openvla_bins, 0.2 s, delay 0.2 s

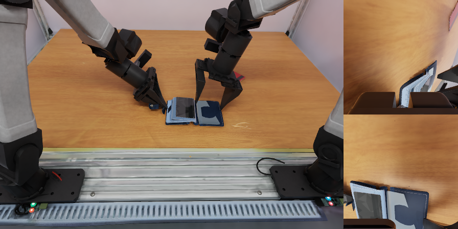R 109 -33 579, -30 69 66, 96 23 19, 74. L -23 -24 601, 74 51 44, 67 -55 -50, 0. Camera 425, 2 -70 -71

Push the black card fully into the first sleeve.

128 130 131 128 132 124 255 128 128 128 128 128 128 1
